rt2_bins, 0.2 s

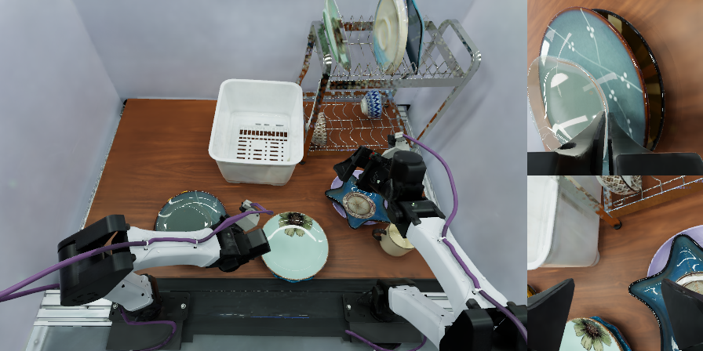R 328 -230 187, 85 26 -45, 1 -87 -49, 88. L 190 161 68, 74 25 -63, -32 -69 -65, 3. Camera -114 27 875, 52 -2 -85, 0 -100 2

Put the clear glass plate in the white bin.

0 128 128 128 128 128 128 0 128 128 128 128 129 128 255
